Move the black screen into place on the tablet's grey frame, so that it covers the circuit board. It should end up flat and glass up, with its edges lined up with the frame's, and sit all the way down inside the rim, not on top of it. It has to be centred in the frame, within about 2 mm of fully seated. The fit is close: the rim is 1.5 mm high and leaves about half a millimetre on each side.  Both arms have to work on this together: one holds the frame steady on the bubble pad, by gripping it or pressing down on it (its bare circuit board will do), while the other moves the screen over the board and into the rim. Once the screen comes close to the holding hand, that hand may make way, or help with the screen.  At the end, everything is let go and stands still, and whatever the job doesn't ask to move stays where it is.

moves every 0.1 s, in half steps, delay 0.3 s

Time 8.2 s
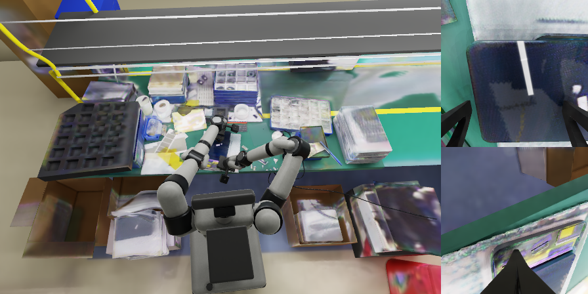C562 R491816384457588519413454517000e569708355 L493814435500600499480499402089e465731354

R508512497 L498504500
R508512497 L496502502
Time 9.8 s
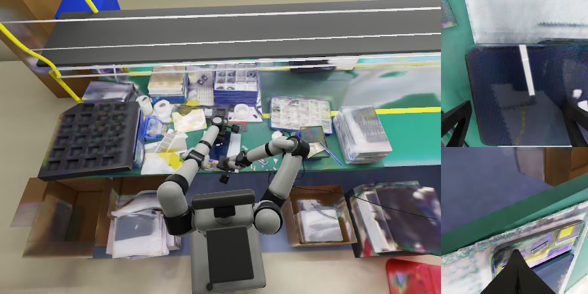C562 R491816384457588520413453516000e568708355 L494814435500600500480500402089e466732354

R510508499 L500506474494504501500
R508508499 L492504475494502501500
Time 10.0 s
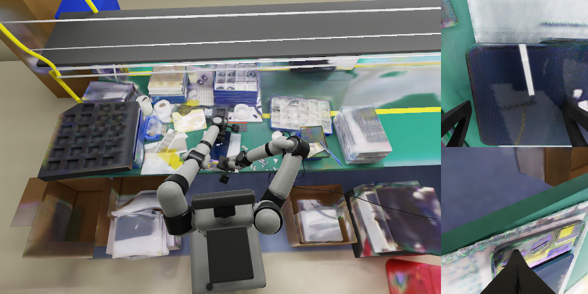C562 R491816384457588520413453516000e568708355 L494814435500600499480499402089e466732354

R508508499 L488504475e522440506
R510508499 L486504477e544428506
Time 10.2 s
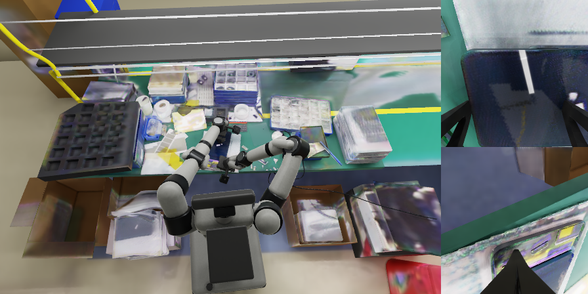C562 R491816384457588520413453516000e568708355 L495814433499600498477498403089e466730354

R508508497 L486502477
R508506497 L490504477
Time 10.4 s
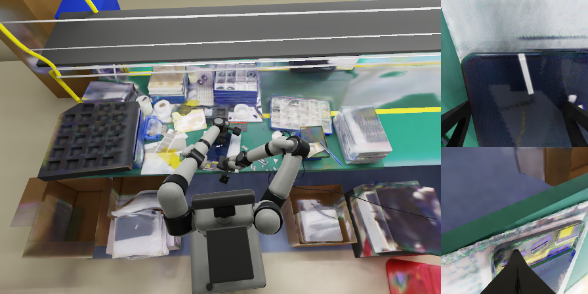C562 R491816384457588520413453516000e568708355 L495815431500600497477497403089e467725355

R506490497 L491504483
R502474496 L495504490
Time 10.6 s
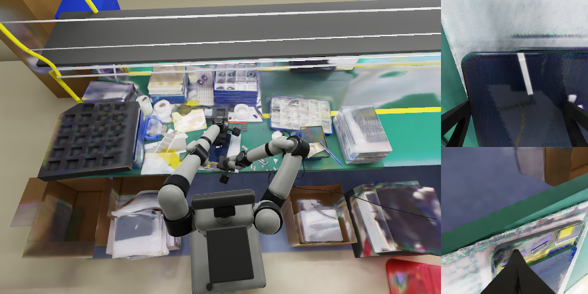C562 R491816384457588520413454516000e568708355 L495815430500600497477497403090e470720355

R492476473 L497504492
R482480458e517500489 L497504490
